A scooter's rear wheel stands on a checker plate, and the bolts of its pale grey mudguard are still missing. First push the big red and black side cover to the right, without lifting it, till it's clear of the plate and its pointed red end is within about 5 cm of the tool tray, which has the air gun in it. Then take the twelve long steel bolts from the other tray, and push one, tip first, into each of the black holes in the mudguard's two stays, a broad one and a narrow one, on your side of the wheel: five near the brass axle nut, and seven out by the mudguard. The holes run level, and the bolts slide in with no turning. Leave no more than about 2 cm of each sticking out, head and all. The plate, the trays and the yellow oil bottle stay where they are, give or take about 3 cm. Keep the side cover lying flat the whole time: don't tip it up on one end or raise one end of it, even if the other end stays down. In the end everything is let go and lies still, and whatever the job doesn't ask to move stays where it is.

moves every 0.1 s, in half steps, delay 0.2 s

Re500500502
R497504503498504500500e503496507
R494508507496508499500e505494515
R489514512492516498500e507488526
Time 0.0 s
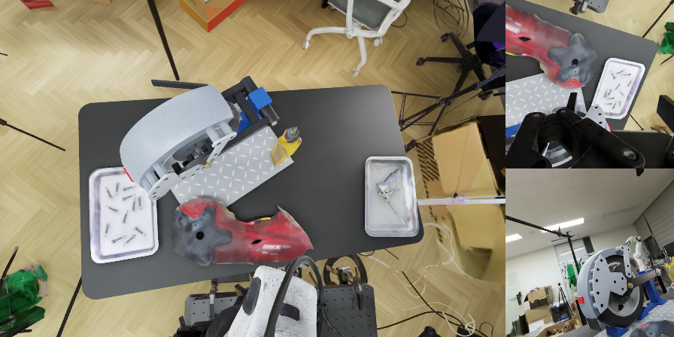C577 R496606212475597497410476463087e560549103

R484520519490522498500e510484539
R480526526488528497500e512480550
R476532534487532495500e511476562
R473538537485536493500e507474571
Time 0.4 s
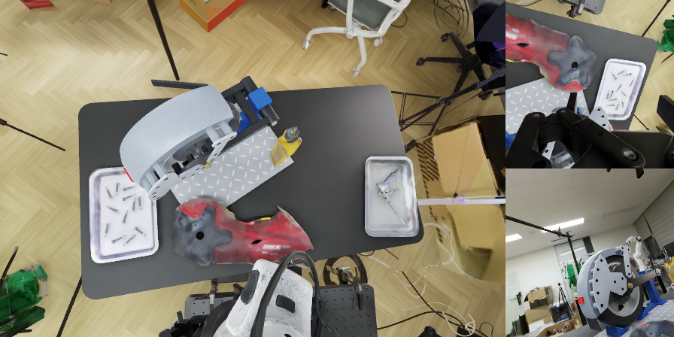C577 R494608212475597495408475470087e560548106

R469544540484540490500e503474580
R462550543482544488500e497472587
R458556544481548486500e490474594
R455560546481552484500e483474599
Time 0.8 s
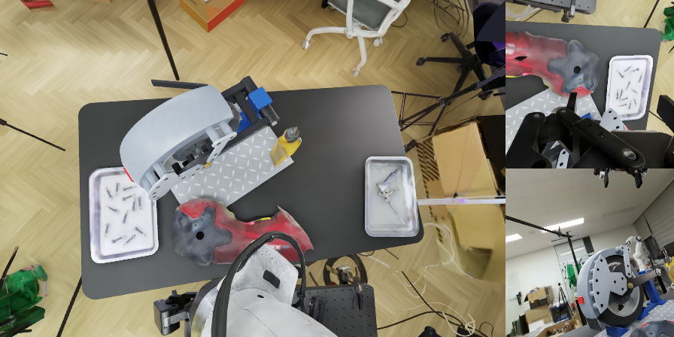C577 R491615216477597492404476489087e562545114

R453568547481554482500e474478603
R451574547484556480500e463480603
R449580546487558477500e455484603
R449586544488560473500e446488599
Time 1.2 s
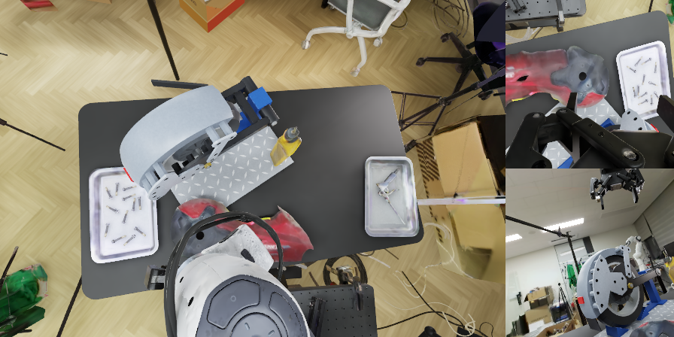C577 R485626220481597487403483516087e560542127

R450590540490562471500e436494597
R451592538494562470500e429498591
R451594536499560469500e422502583
R454594535501560469500e416508576
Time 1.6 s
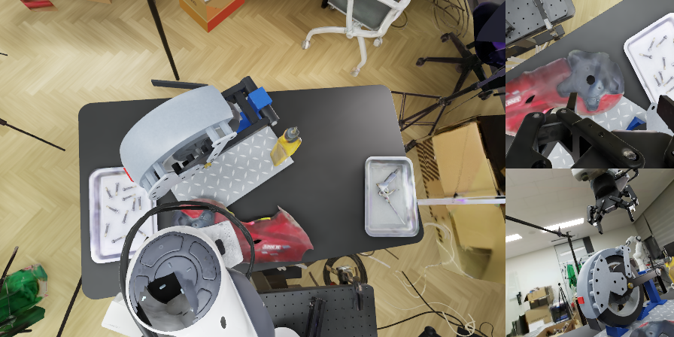C577 R478640224489598485410497544087e553540140

R456594533504558470500e411512569
R460592532509558469500e409516560
R463590531513554470500e409520552
R463586529514552472500e409522544
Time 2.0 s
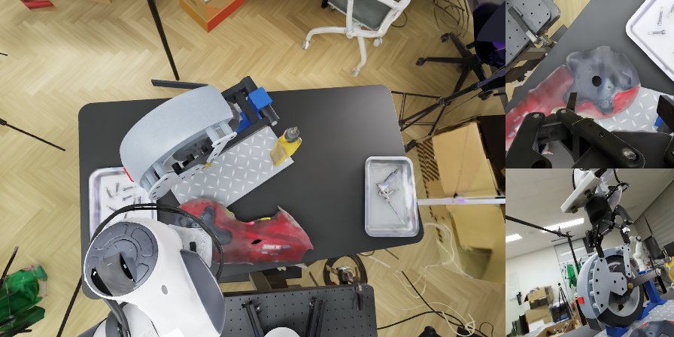C577 R472655227499599486428509569087e543541150

R464580525518548475500e410524536
R466574525520546476500e411526526
R470566526521542478500e415528516
R474558527523538480500e420528509
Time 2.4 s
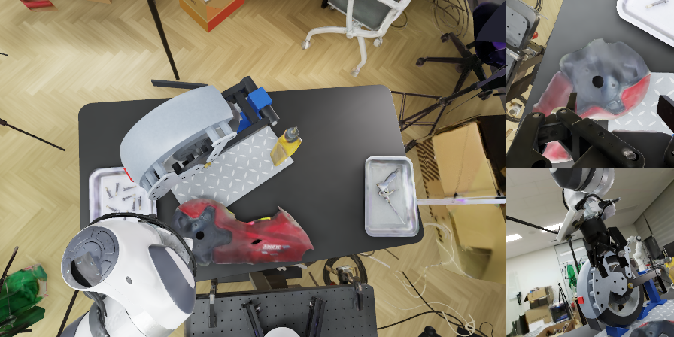C577 R468669229510599490449513585087e531543156

R478550528524534483500e429526505
R482542527521530486500e436524502
R482532525521526488500e447522499
R485524523518522492500e455520498
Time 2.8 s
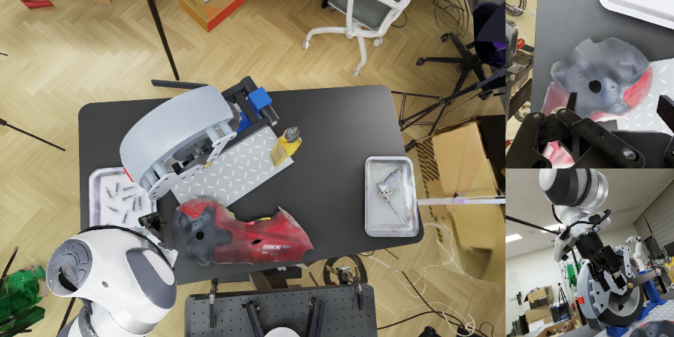C577 R465678230517598496465510593087e521547157

R487516522516516493500e466516499
R489508520511512494500e476512499
R492502517509508498500e484508499
R494496517506504499500
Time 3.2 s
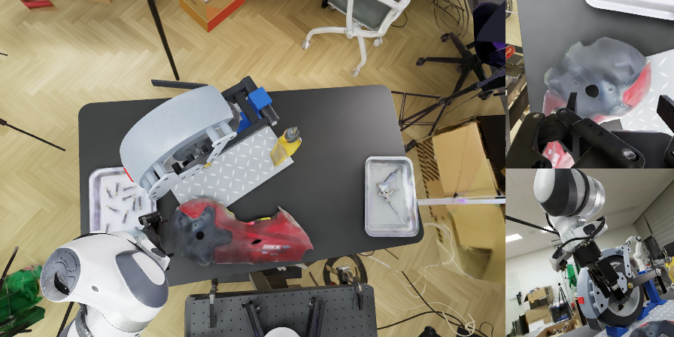C577 R463683231522598502476504597087e515549157

R495494515
R495494513
R494494511
R494496509
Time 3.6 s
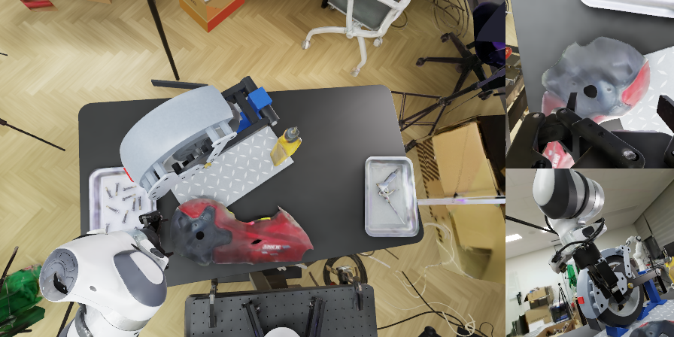C577 R463684232523597503478502598087e513550157

R497498505
hold
hold
hold
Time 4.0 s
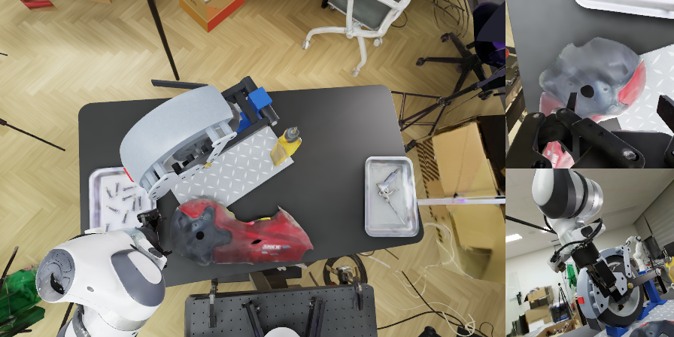C577 R462683233523597504479500598087e513550157

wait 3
R486516497500500502500
R475534494499500506500
R463552490498500510500
R458566485495502515500
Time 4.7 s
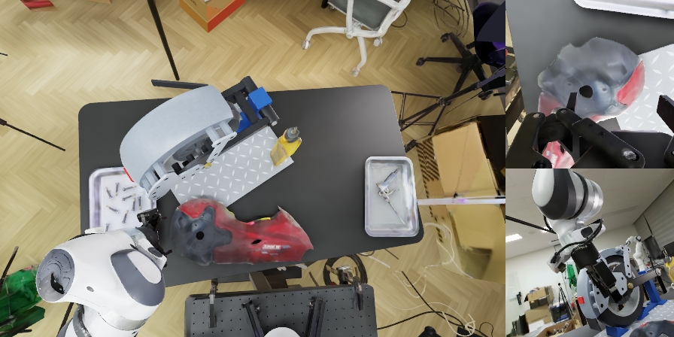C577 R462684233523597505479500598087e512551157

R458574485492500517500
R466576488492498517500
R473578492490498518500
R479576493490498518500
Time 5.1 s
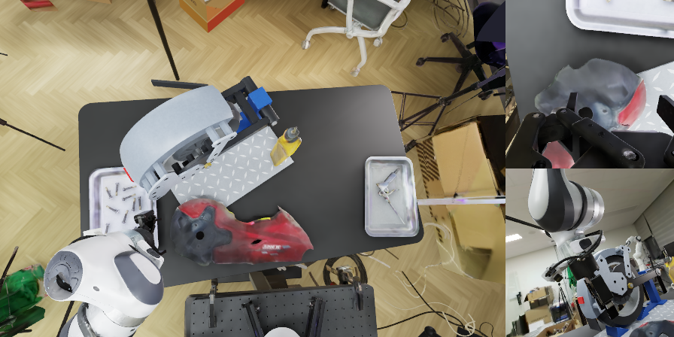C577 R456692232517598505480498598087e507554158

R485576495492498519500
R489576495492498519500
R493576492492498519500
R498578491492498519500
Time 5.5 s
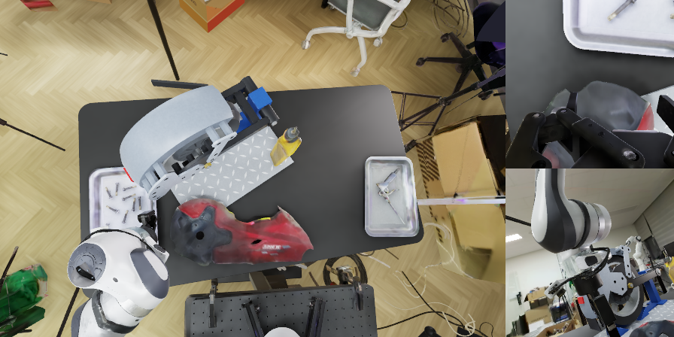C577 R453703232509600503480499598087e501559162

R500576492493498515500
R502576492494498511500
R500566492496498507500
R495558493497498505500
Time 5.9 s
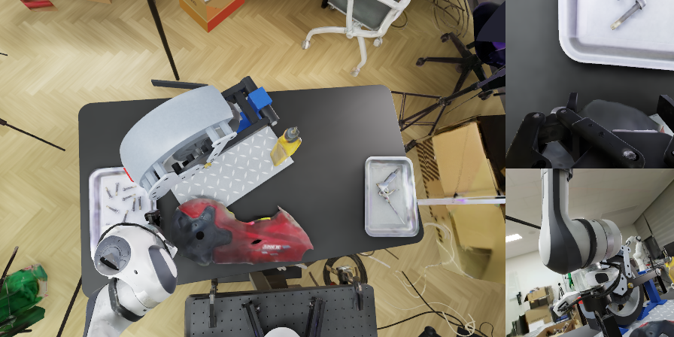C577 R452713232503600501481499598087e498563166

R501542496497498505500
R506530501497498505500
R520516504495498505500
R527506506495498505500
